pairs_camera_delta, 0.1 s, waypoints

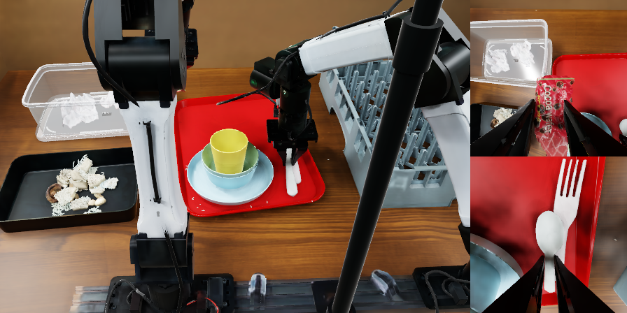R 118 8 895, 2 75 66, 100 -1 -2, 17. L -141 -191 867, -19 38 91, 98 -3 22, 42. Camera 626, 0 -75 -67

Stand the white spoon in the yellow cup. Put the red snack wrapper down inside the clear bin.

R: position x=+0 y=-4 z=-3 rotation rx=-0.9 ry=+0.2 rz=-0.2 grip=-17 | L: position x=-5 y=-3 z=+4 rotation rx=+0.3 ry=-0.6 rz=+0.0 grip=-11
